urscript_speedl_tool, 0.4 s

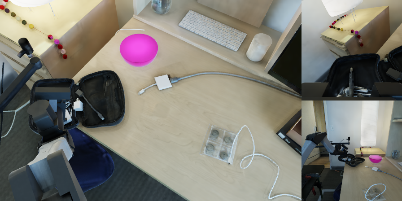R -342 731 401, -33 34 88, 92 34 21, 22. Camera 774, 0 87 50, 100 0 0

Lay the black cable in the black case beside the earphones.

speedl(in_tool([0.000, 0.000, 0.000, 0.00, 0.00, 0.00]), a=5)
rq_move(181)
